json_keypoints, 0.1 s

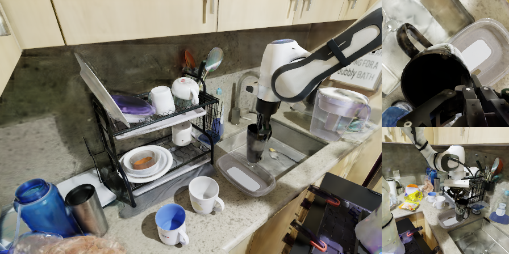R 428 -47 371, 4 -6 -100, -56 83 -7, 5. Camera 219 598 791, 56 -65 -52, -76 -65 -1
{"arm": {"points": [423.0, -40.2, 491.0, 434.7, -58.0, 372.2, 420.6, -37.0, 370.4]}}

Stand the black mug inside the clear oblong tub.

{"arm": {"points": [422.0, 6.0, 499.4, 431.9, -9.0, 380.3, 420.8, 7.6, 379.0]}}
